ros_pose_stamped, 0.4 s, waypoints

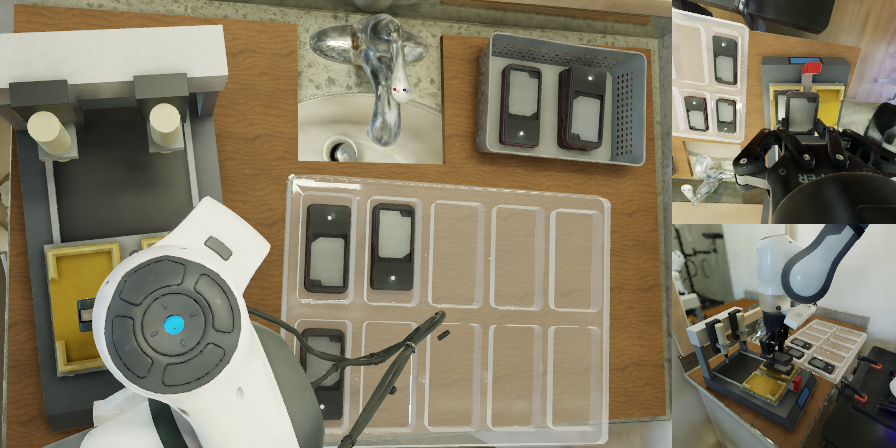R 405 239 155, -1 2 -100, -17 99 2, 55. Camera 435 236 868, 8 -23 -97, 6 -97 23
pose: {position: {x: 0.4051, y: 0.2393, z: 0.1548}, orientation: {x: 0.084, y: -0.996, z: -0.011, w: 0.005}}
gripper: {position: 0.0545}

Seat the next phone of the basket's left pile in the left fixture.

pose: {position: {x: 0.3968, y: 0.3009, z: 0.1422}, orientation: {x: 0.073, y: -0.997, z: -0.001, w: 0.003}}
gripper: {position: 0.0144}
